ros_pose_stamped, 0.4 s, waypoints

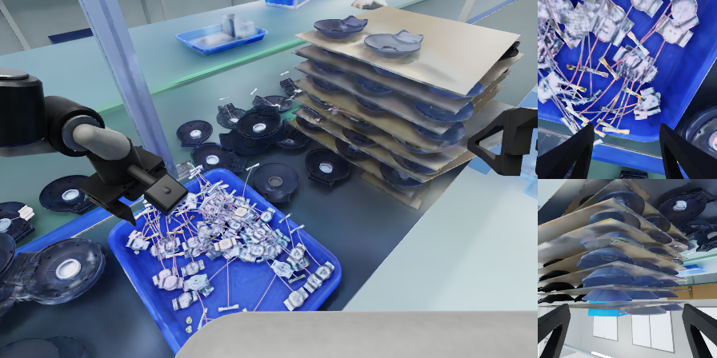R 324 -243 262, 77 4 -63, -3 100 4, 89. L 346 272 105, 1 0 -100, -87 50 -1, 52. Base. Camera 64 60 466, 70 -1 -72, 0 -100 0
right_pose: {position: {x: 0.3236, y: -0.2435, z: 0.2619}, orientation: {x: -0.005, y: 0.903, z: 0.022, w: 0.428}}
right_gripper: {position: 0.0891}
left_pose: {position: {x: 0.3457, y: 0.2715, z: 0.1049}, orientation: {x: -0.500, y: 0.866, z: -0.003, w: 0.006}}
left_gripper: {position: 0.0520}
base: {forward: 0.0000, left: 0.0000, turn_left: 0.000}

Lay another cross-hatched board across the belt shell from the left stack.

left_pose: {position: {x: 0.3428, y: 0.2128, z: 0.1074}, orientation: {x: -0.370, y: 0.929, z: -0.004, w: 0.011}}
left_gripper: {position: 0.0534}
